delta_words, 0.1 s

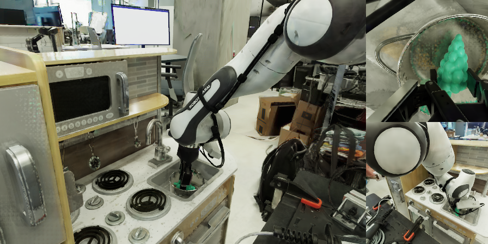R 21 524 727, -10 99 -2, 8 -1 -100, 40. Camera 496, 2 36 93, 100 -4 0

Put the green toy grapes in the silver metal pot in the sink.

R right 0 tipaway 0 close 40
